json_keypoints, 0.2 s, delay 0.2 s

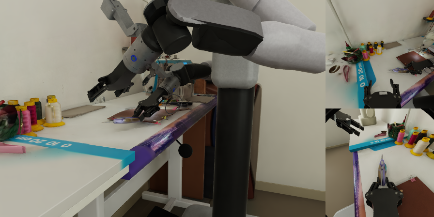R 279 203 30, 28 80 -53, 93 -36 -5, 24. L 257 424 135, 75 -32 -58, -38 -93 3, 70. Camera -122 987 224, 37 -91 -19, -93 -37 0
{"right": {"points": [244.9, 107.7, 94.3, 258.6, 211.3, 31.4, 299.2, 195.4, 29.1]}, "left": {"points": [167.2, 463.3, 204.1, 239.9, 382.5, 136.0, 274.0, 466.2, 133.1]}}

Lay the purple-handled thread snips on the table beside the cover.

{"right": {"points": [265.8, 165.0, 102.3, 286.6, 257.5, 28.1, 305.6, 251.2, 28.2]}}
